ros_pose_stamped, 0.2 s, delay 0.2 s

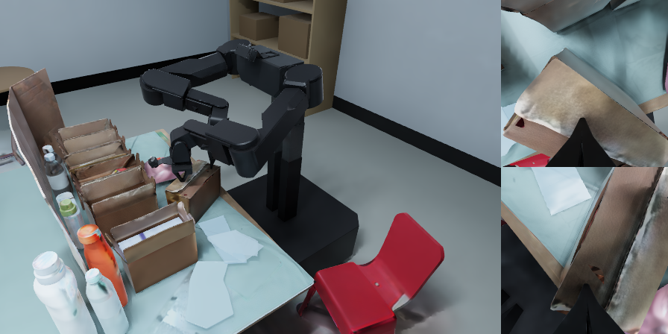R 389 23 155, 35 19 -92, 79 -58 18, 0. L 522 47 162, 0 -12 -99, -38 -92 11, 0. Base. Camera 902 994 893, -48 -67 -56, -81 58 0
right_pose: {position: {x: 0.3891, y: 0.0231, z: 0.1550}, orientation: {x: -0.867, y: -0.456, z: -0.202, w: 0.002}}
right_gripper: {position: 0.0000}
left_pose: {position: {x: 0.5223, y: 0.0468, z: 0.1620}, orientation: {x: 0.980, y: -0.192, z: 0.012, w: 0.058}}
left_gripper: {position: 0.0000}
base: {forward: 0.0000, left: 0.0000, turn_left: 0.000}

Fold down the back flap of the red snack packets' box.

right_pose: {position: {x: 0.3863, y: 0.0228, z: 0.1575}, orientation: {x: -0.866, y: -0.460, z: -0.196, w: 0.000}}
left_pose: {position: {x: 0.5206, y: 0.0506, z: 0.1642}, orientation: {x: 0.980, y: -0.193, z: 0.002, w: 0.057}}
